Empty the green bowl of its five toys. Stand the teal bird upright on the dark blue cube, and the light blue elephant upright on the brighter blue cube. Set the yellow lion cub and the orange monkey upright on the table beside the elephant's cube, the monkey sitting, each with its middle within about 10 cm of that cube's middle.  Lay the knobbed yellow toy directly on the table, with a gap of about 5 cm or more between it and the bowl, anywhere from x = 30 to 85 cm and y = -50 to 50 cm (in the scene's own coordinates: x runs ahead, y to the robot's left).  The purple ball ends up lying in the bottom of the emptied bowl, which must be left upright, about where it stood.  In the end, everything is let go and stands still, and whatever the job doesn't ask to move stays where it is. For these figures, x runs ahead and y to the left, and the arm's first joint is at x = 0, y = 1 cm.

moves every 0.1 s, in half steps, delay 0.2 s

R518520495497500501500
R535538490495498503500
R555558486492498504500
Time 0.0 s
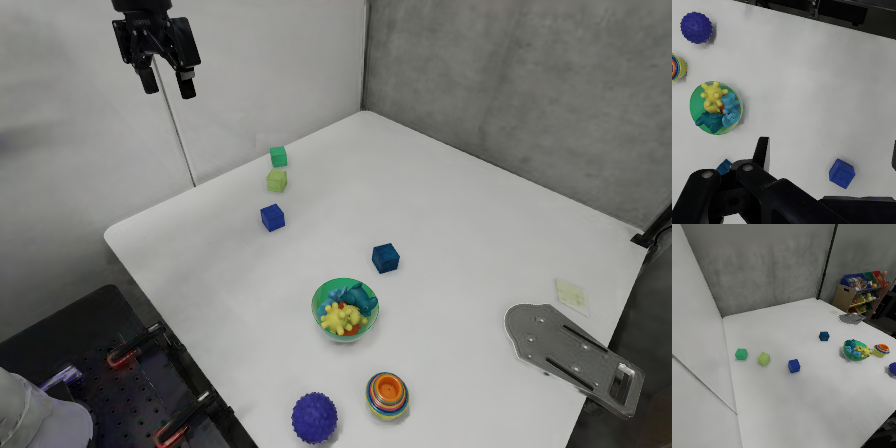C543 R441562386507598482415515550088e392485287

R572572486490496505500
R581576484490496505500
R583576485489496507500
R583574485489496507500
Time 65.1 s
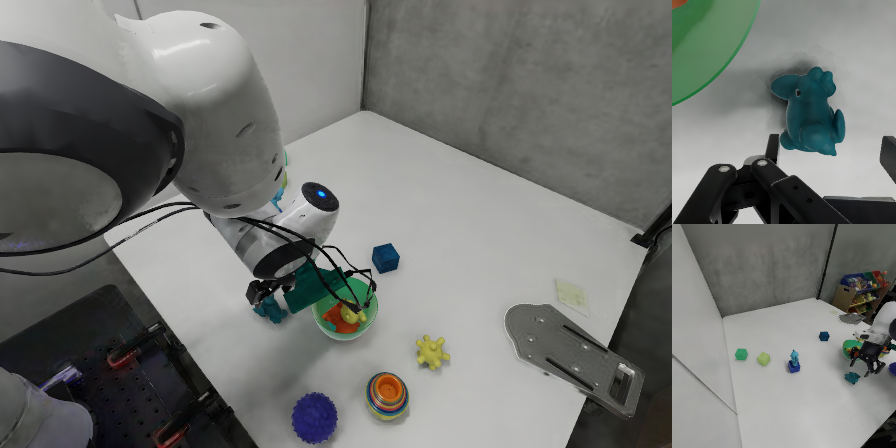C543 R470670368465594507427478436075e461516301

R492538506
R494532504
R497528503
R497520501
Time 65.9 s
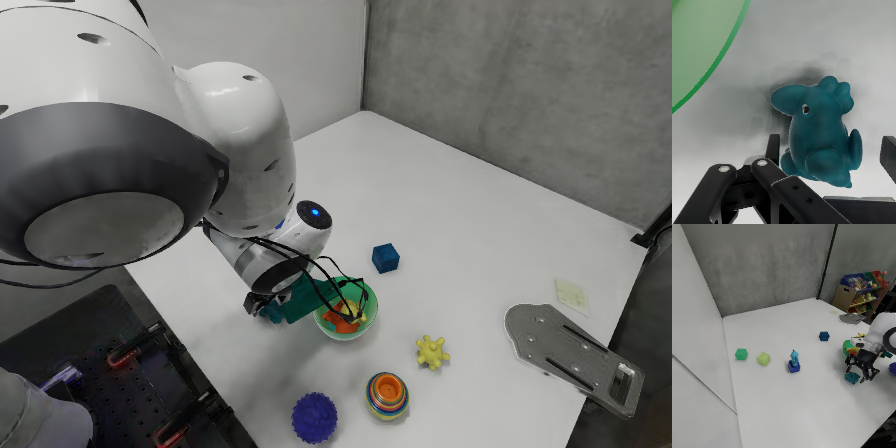C543 R467681369465593507428478434075e466523305

R496518501
R497514501
R499508502
R502506501
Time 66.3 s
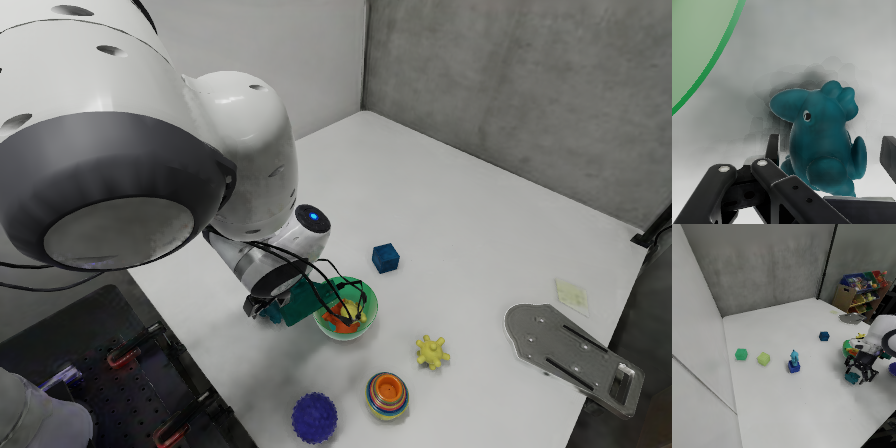C543 R466683369465593507429478434075e466525306

hold
hold
hold
hold
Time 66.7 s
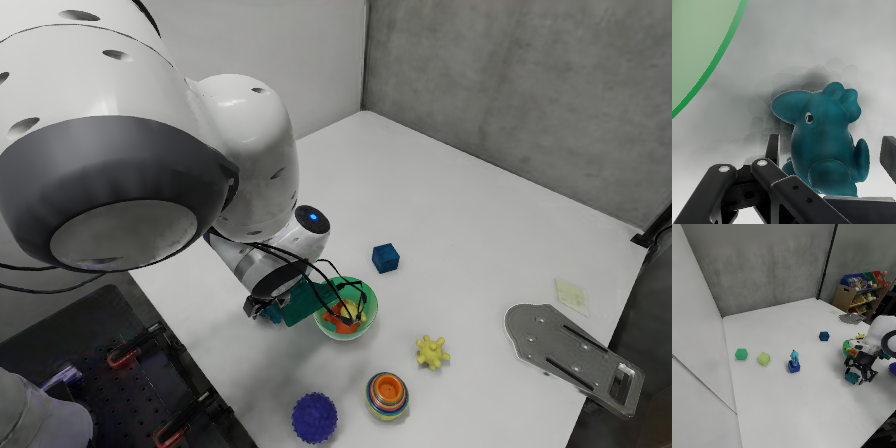C543 R466684369465593507428478434075e467526306

hold
hold
hold
hold
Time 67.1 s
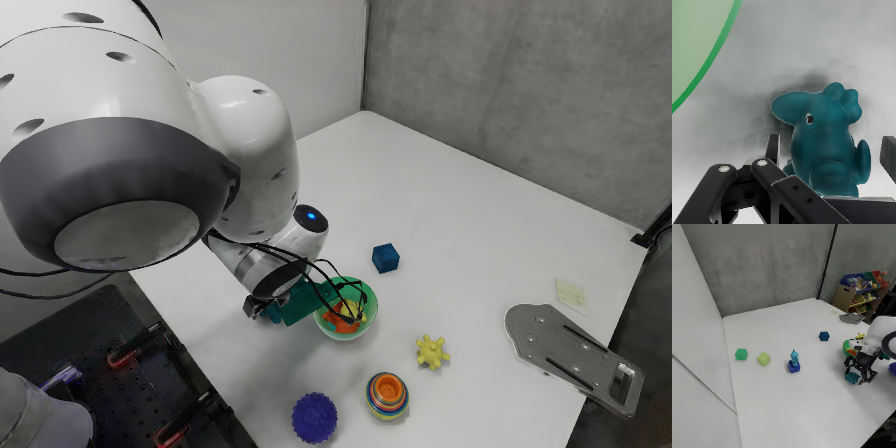C543 R466684369466594506428478434075e467526306

R500498500499500502460
R500498500499500502460
R498498499499500502460
R498498499499500502460
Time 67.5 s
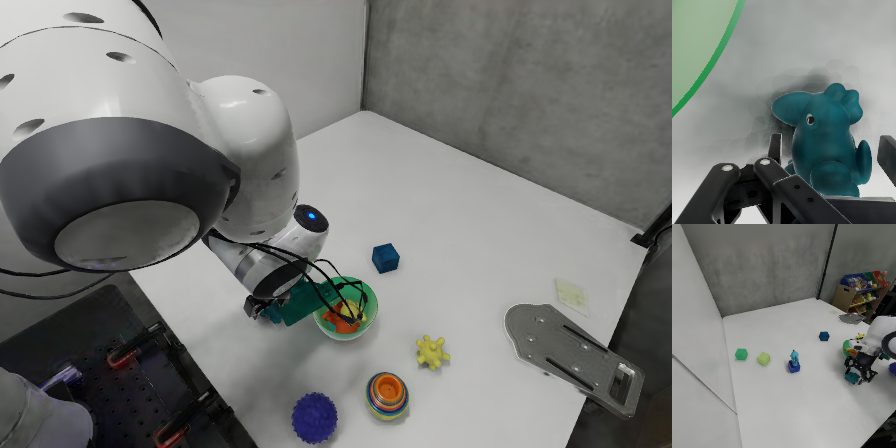C543 R466684369466594507428478434067e467526307

R496498499499500502460
R497500501502500501460
R498500499502500501460
R498500499502500501460
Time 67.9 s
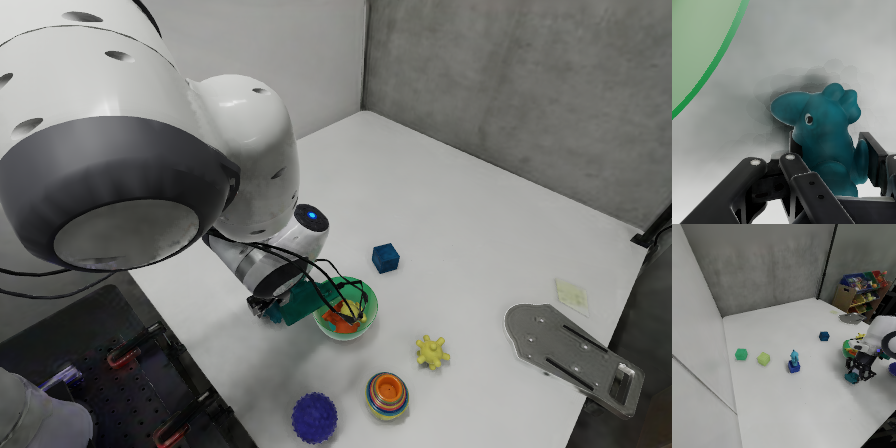C543 R466684369466594506428478434046e467526306

hold
hold
hold
hold
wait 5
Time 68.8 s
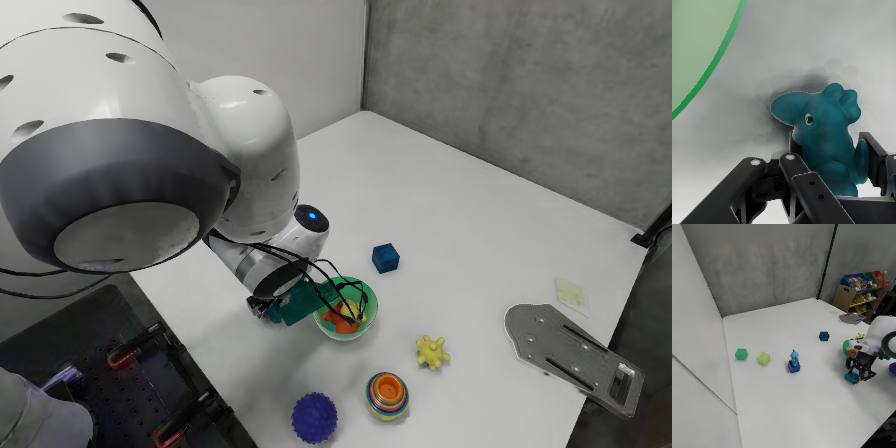C543 R466684369466594506428478434046e467526306

hold
hold
hold
R497474501
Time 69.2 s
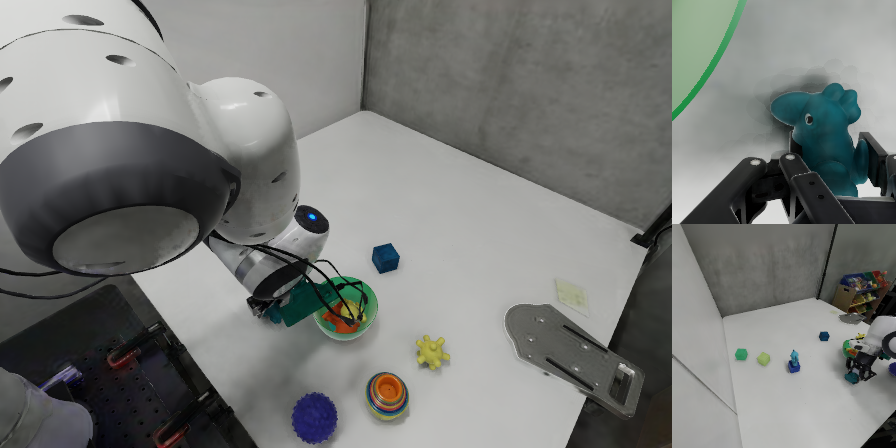C543 R466684369466594507428479434046e467526306

R497450501
R520428509500494487490
R542412512498490474490
R566406517495484458490
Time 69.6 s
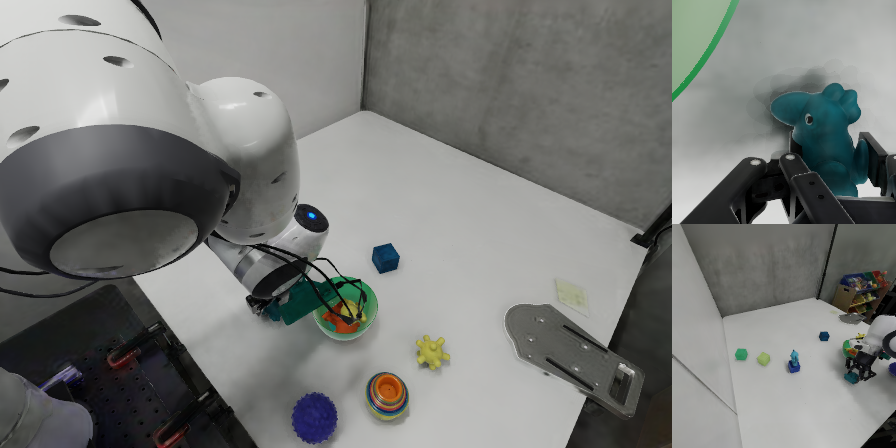C543 R466682370465593509428480434046e466525305

R577406523492480449490
R580412526490480442490
R582418531488482439490
R558436521492488455490
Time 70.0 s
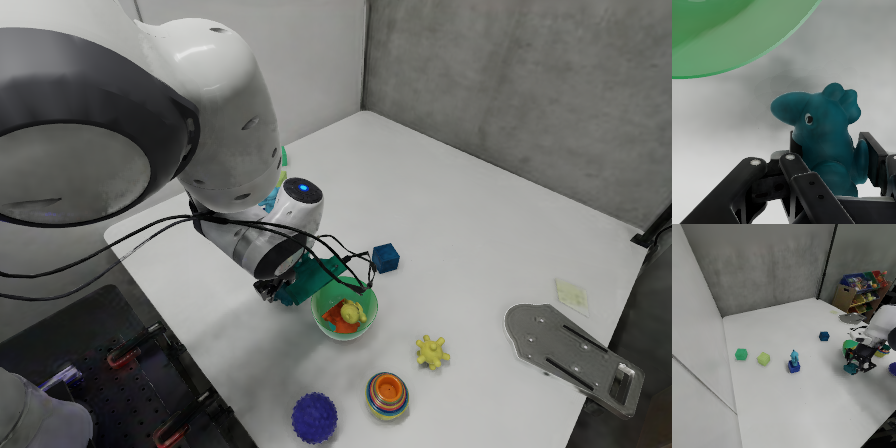C543 R474673374480598508432492428046e460517308

R560440524491490457490
R570442525492488455490
R585444530490486446490
R592442541491486444490
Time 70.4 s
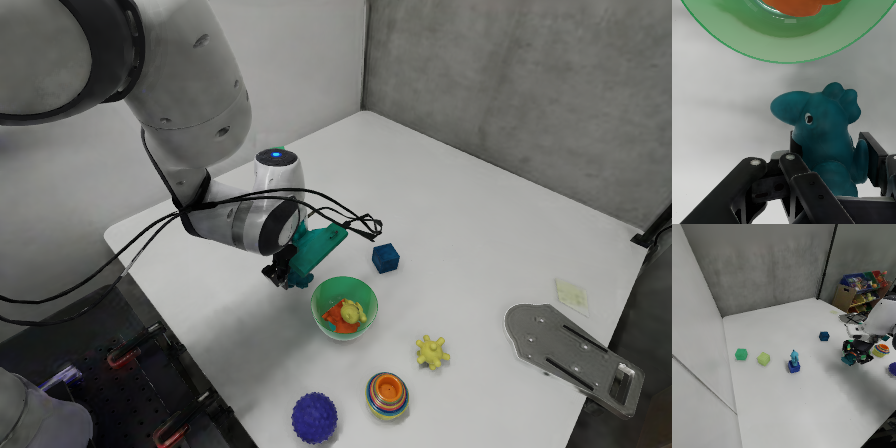C543 R483666378502600503439504421046e449510318

R593442551490486442490
R593444556490486442490
R597448557490486442490
R600454556488486441490
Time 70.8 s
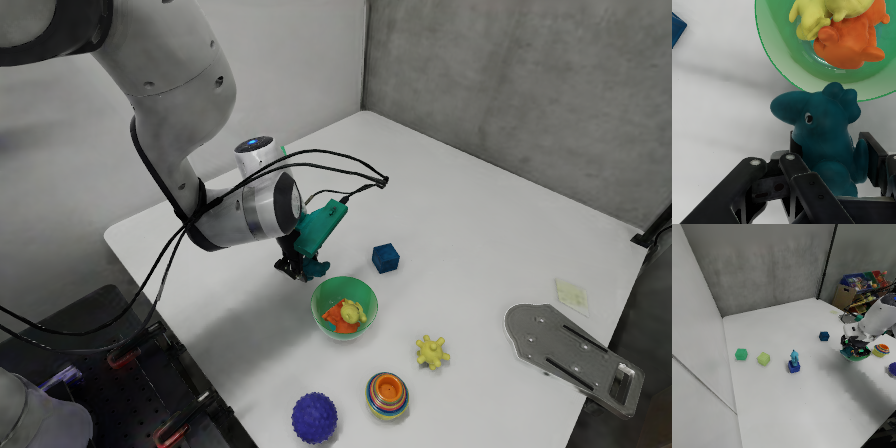C543 R494661381527596499449513415046e440509327

R604462555486488441490
R607468560484488440490
R608470563485488438490
R608472567483488437490
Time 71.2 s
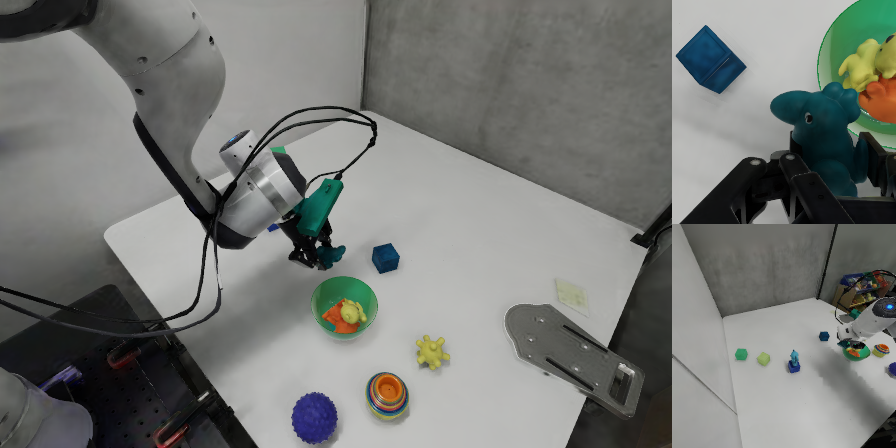C543 R505657386550586497463518409046e433511335

R608474569483488437490
R607474573485488438490
R606476575485488438490
R605478577485490436490
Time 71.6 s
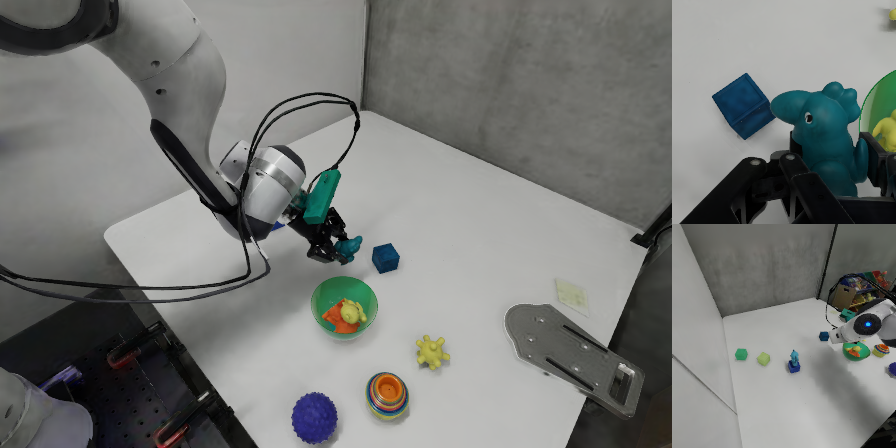C543 R517656391571570492474515405046e430518344

R603484578483490436490
R598488579485490438490
R576488571491492451490
R566490568493492456490
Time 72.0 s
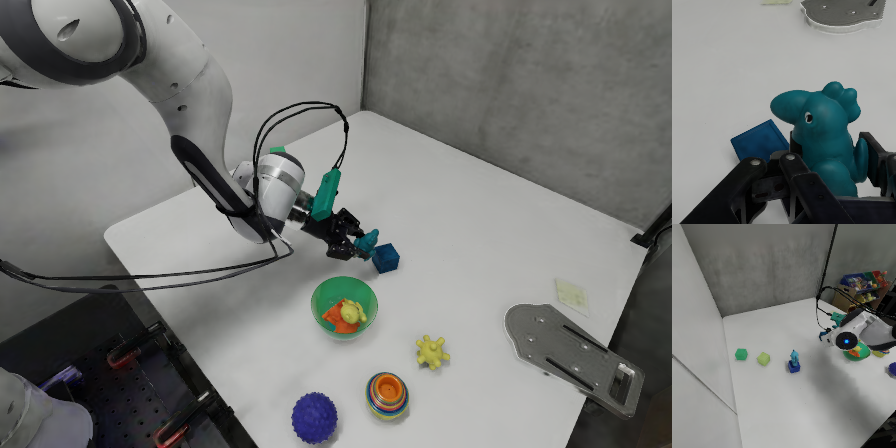C543 R530656396586549489483508402046e428529353

R560486566494492460490
R557482565496492461490
R549480562497492465490
R538482557499494470490
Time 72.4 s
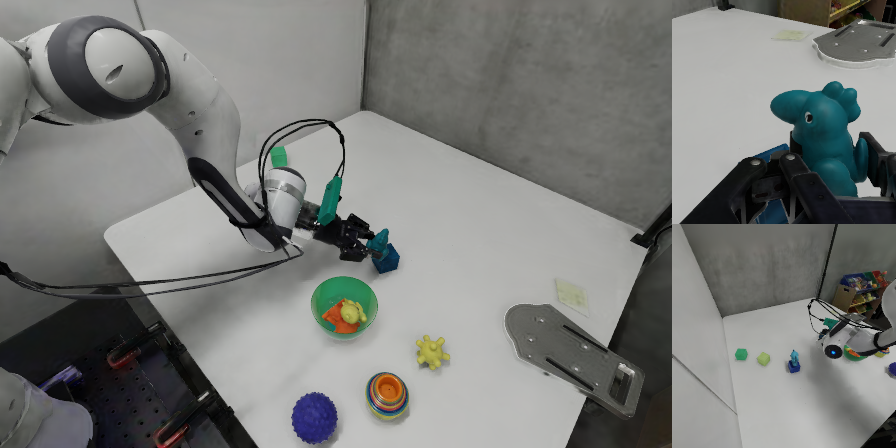C543 R537660399593535487486503401046e428541359

R527482553501494477490
R520480549502494480490
R517480545504496482490
R515478543503496484490
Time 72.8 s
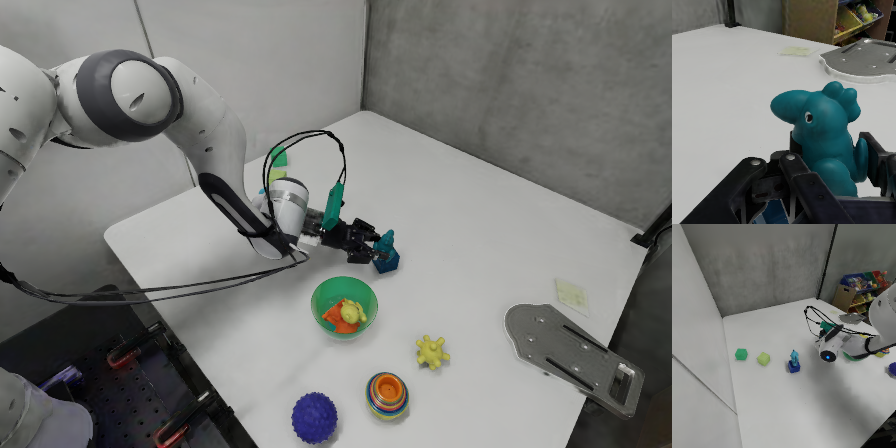C543 R542664402596526488487500401046e429552361

R513480542503496484490
R512476540505496485490
R511470537504498487490
R509466537506498487490
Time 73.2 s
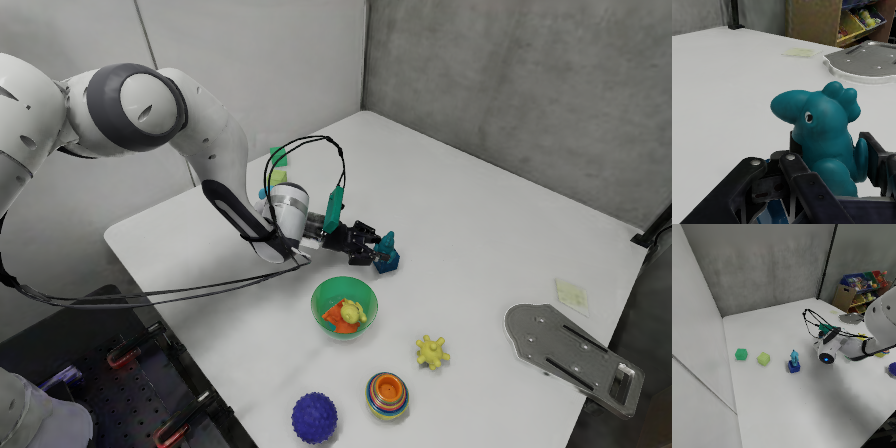C543 R543666403597523488488499401046e429555362

R509462537506498487490
R510460535506498489490
R508462532506498489490
R505468529505498491490
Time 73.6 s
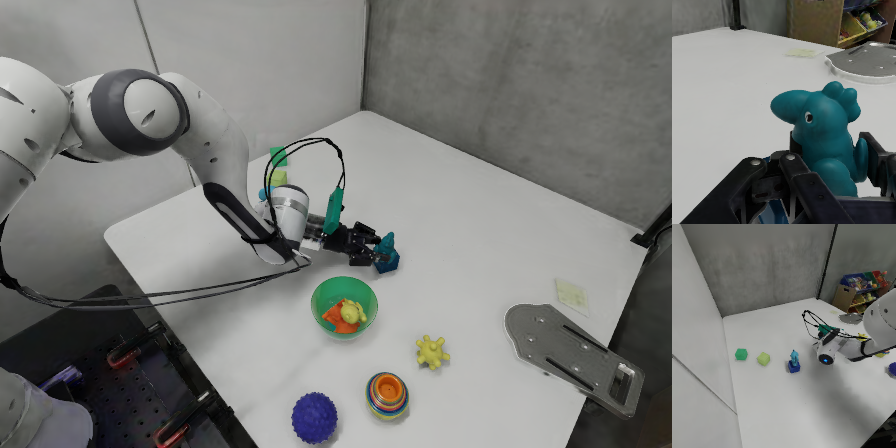C543 R543667403597522489489499401046e429557362

R502478520502498492490
R499488510
R497496503
hold
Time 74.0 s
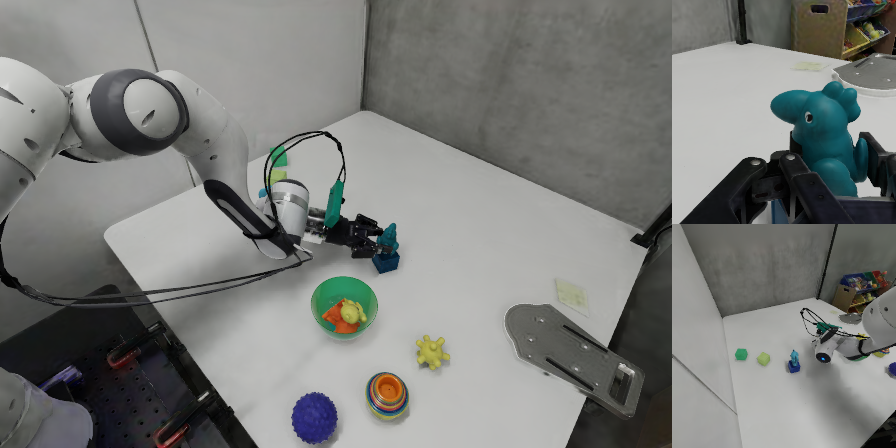C543 R545662407598518490489502401046e429557362

hold
R499502496
hold
hold
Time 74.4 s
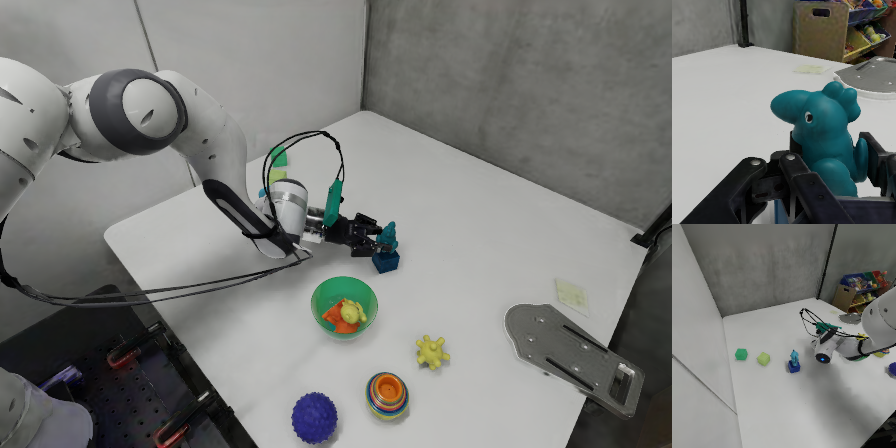C543 R544662408598518490490501401046e428557362

hold
hold
R500510500
R501518498501500498490
R501522498499500496490
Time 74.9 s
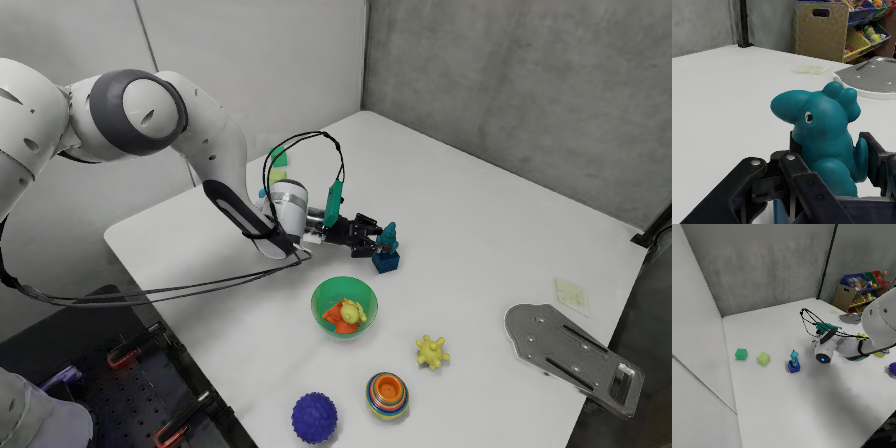C543 R544662407598517490490502401046e428558363

R500518500
R503518505
R502518507
R504514508
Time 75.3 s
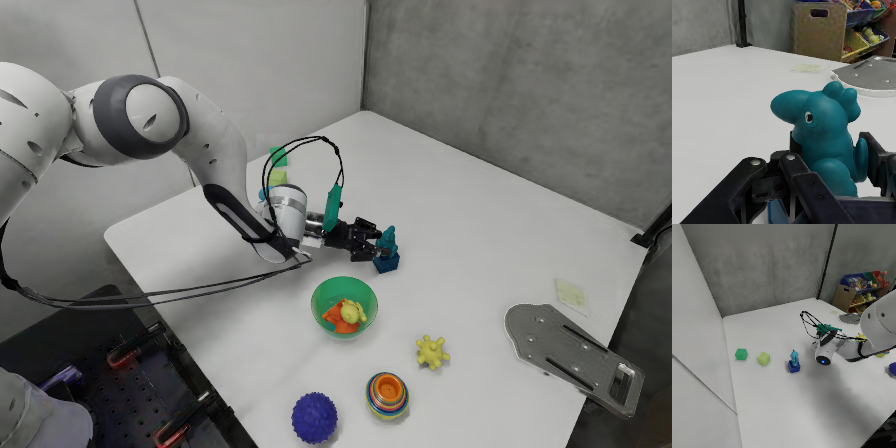C543 R544665406598516490489501401046e428559363

R504516508
R504518506
R504516506
R504512506
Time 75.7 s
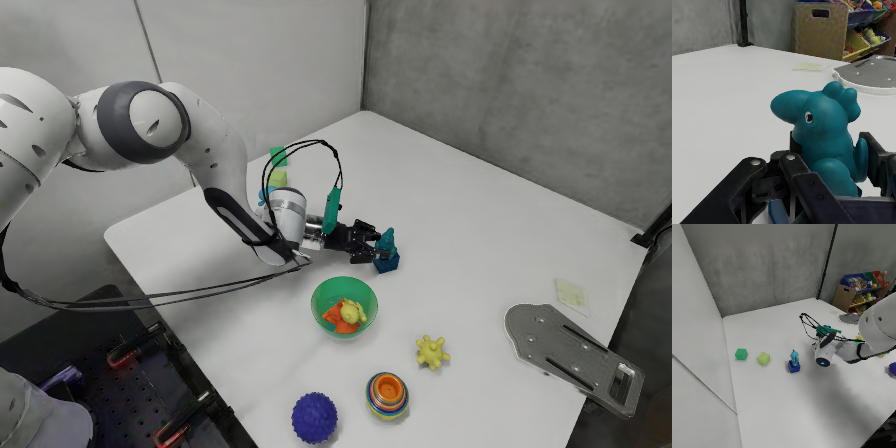C543 R544666406598515490490501401046e428562363

R505508504
R505506504
R505504504
R505504504
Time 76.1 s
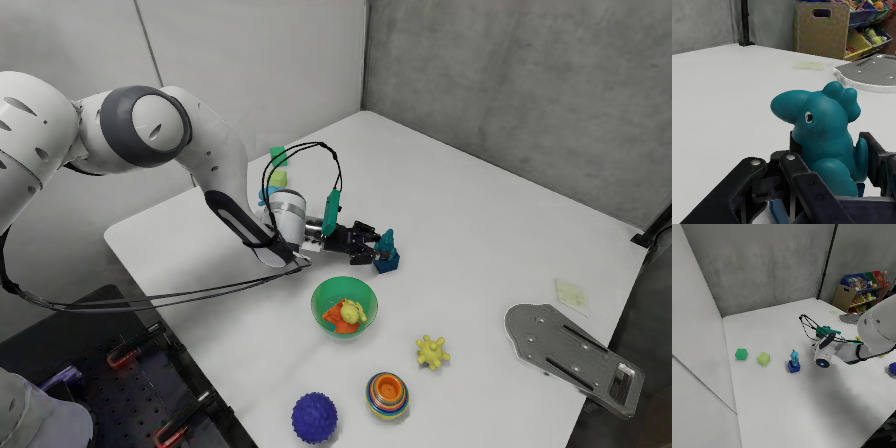C543 R544668407598515491490501400046e428563363

R504504501
R504506499
R503506497
R501504496
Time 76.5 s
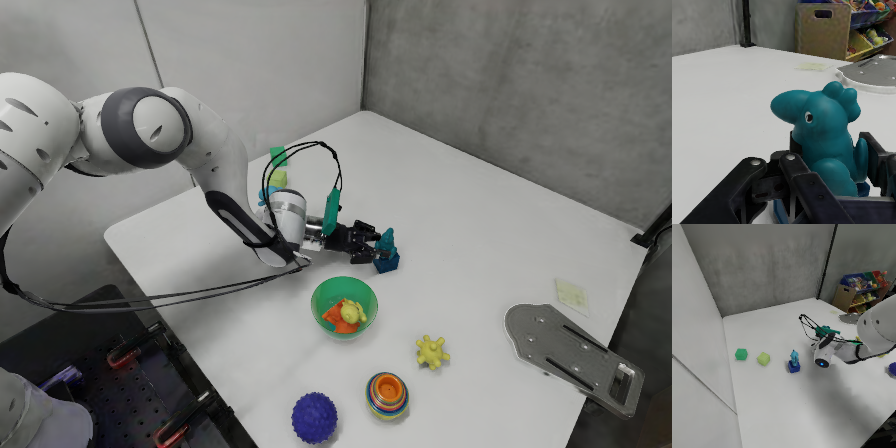C543 R544668408598515491491501400046e428563363

hold
hold
hold
hold
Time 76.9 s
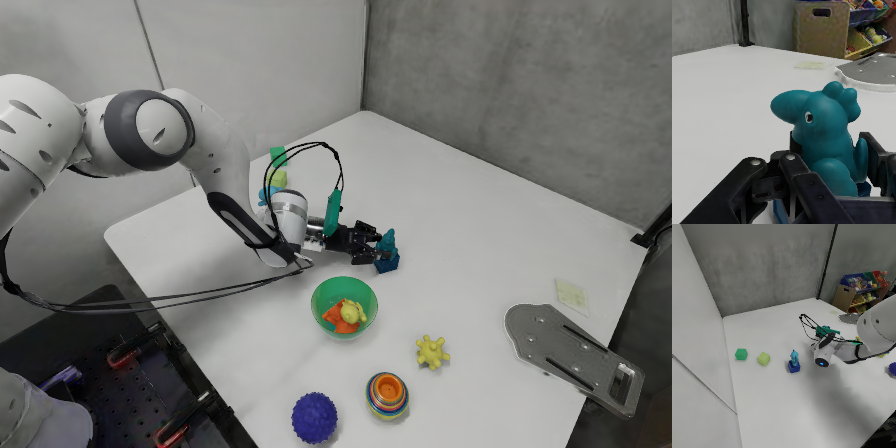C543 R545668407598515490490502401046e429564363

R498500499497500501531
R498500499497500501531
R498500499497500501531
R498500499499500502523
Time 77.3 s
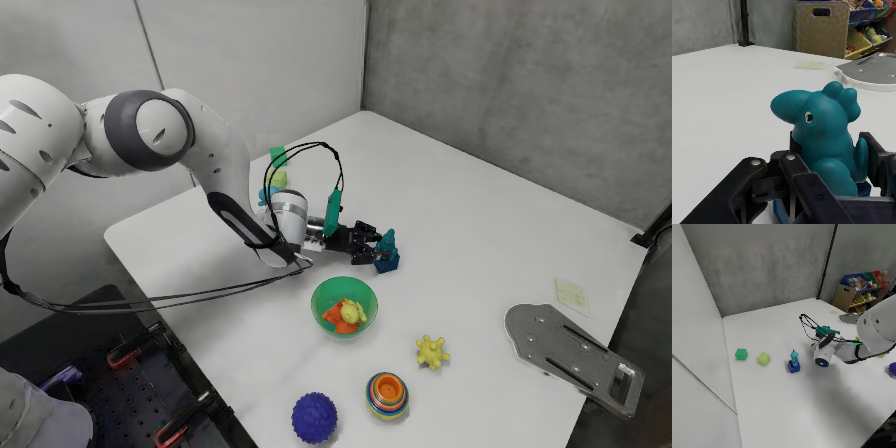C543 R545668407598515490490502401049e429564363

R499500497499500502514
R499500497500500500505
hold
hold
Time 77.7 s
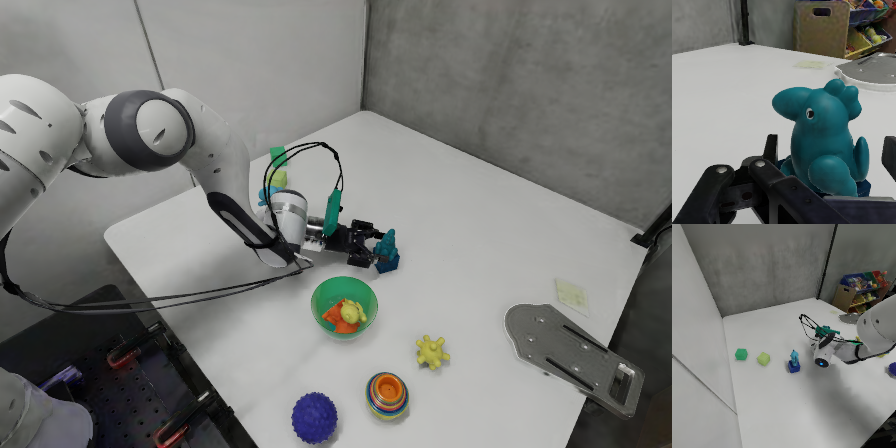C543 R545668407598515490490501401077e429564363

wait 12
R478494503
R458490505
R431484498504502506500
R411476490511506510500
R423474485510506508500
R426464469517510514500
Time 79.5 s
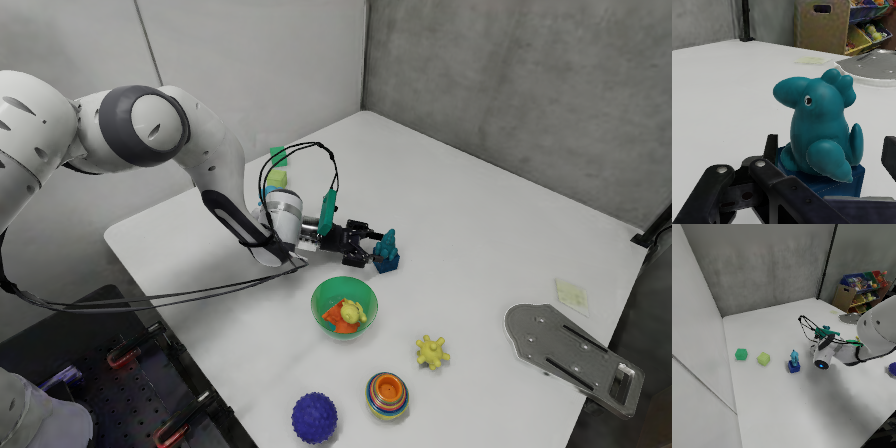C543 R540669408598517490490501401076e427562363

R428458451522514522500
R442464452522514522500
R440460445527516528500
R438458440531518533500
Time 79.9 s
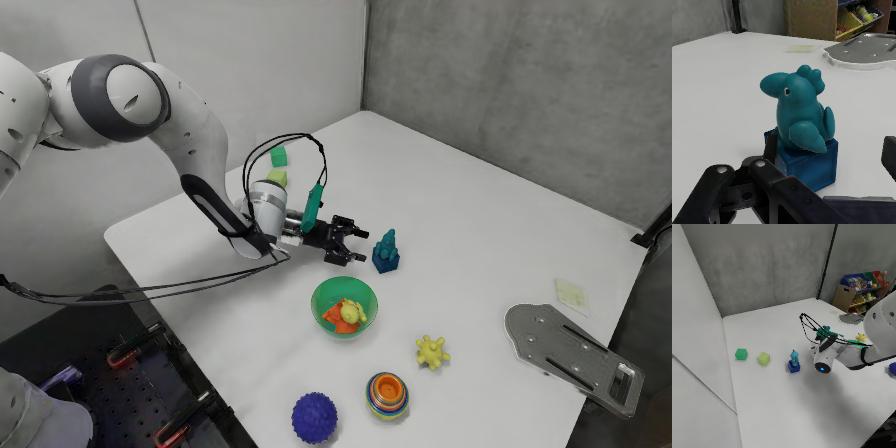C543 R529666405596524488486508401076e423551363

R436458431534522537500
R436456424536524539500
R441456422536528539500
R446456421536530539500
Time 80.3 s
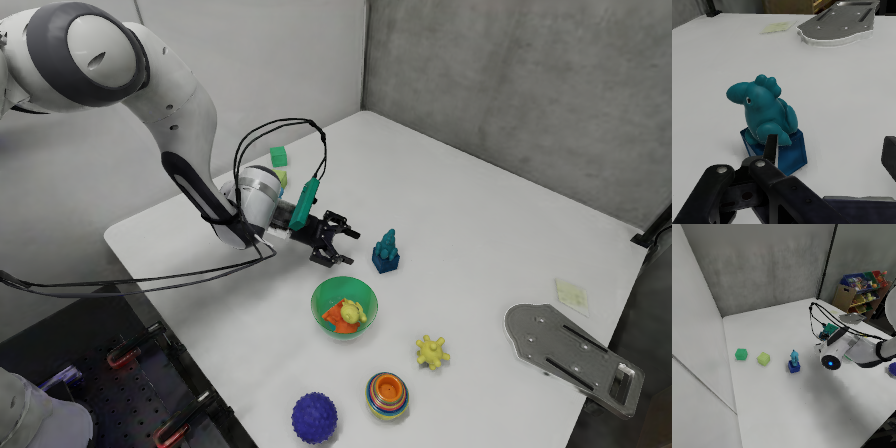C543 R521661398591538484476518405076e422536359

R450460422536530539500
R453462424536532539500
R457464425534532538500
R462468424532534536500
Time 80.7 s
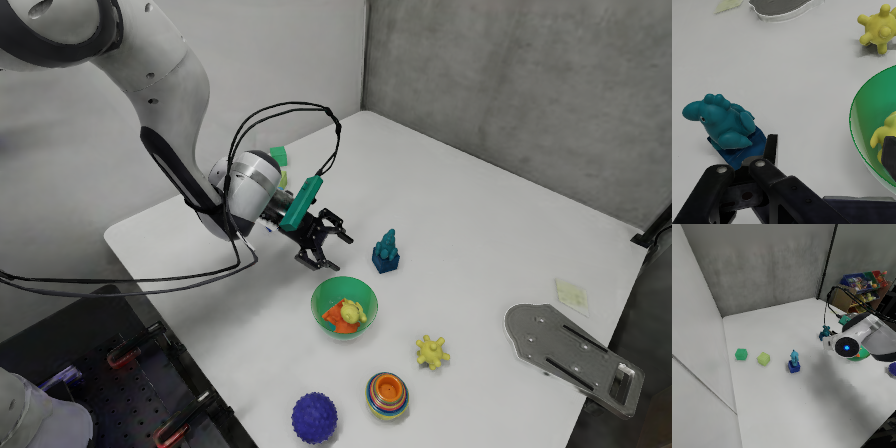C543 R514656387580557479458527413076e425521349

R467472426529534535500
R472478425526534536500
R481484449518522527500
R488492454515520524500
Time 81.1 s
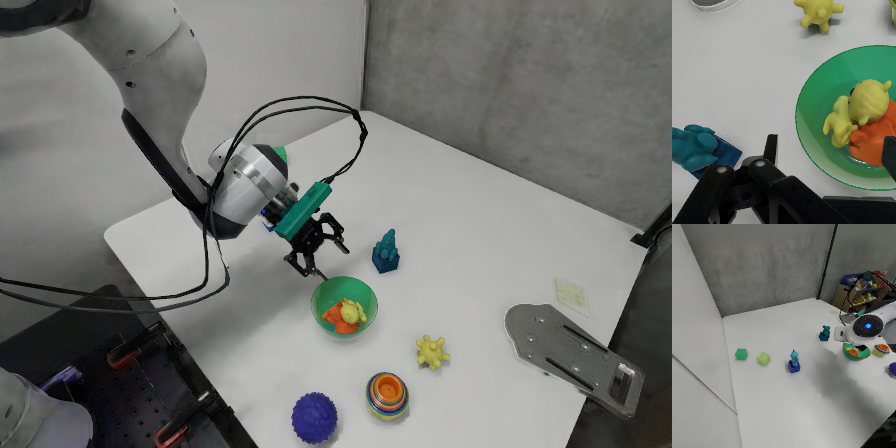C543 R509653376564573476438531428076e428511339

R490500459513518519500
R492506461511516518500
R497504472510512516500
R506506483507506511500
